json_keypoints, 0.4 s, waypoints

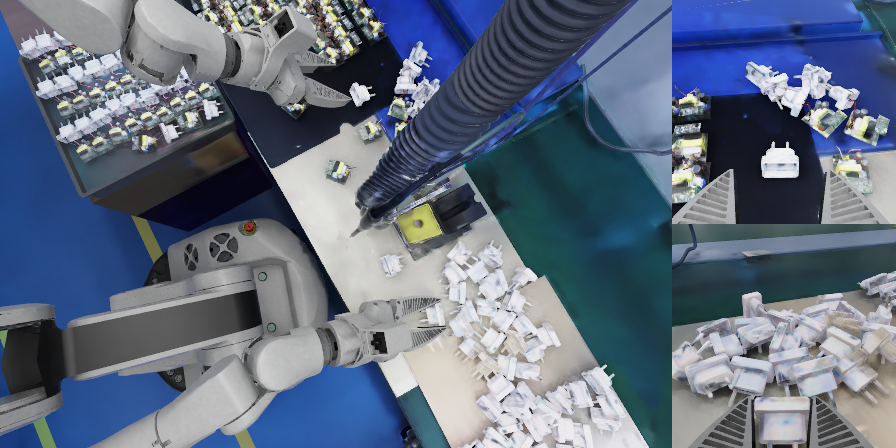R 560 -78 28, 87 -4 -50, -5 -100 0, 43. L 463 398 93, 67 13 -73, 19 -98 0, 67. Base. Camera 387 35 710, 3 15 -99, 98 -21 0
{"right": {"points": [456.3, -73.4, 87.4, 561.7, -46.9, 27.6, 558.7, -110.0, 27.7]}, "left": {"points": [382.8, 381.8, 181.1, 471.6, 355.2, 93.3, 454.9, 440.5, 93.6]}, "base": [0.0, 0.0, 0.000]}

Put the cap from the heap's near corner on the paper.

{"right": {"points": [444.8, -72.9, 112.8, 550.3, -50.8, 53.4, 547.7, -105.1, 53.4]}, "left": {"points": [382.8, 381.7, 181.0, 471.6, 354.7, 93.2, 454.8, 440.8, 93.5]}, "base": [0.0, -0.1, 0.000]}
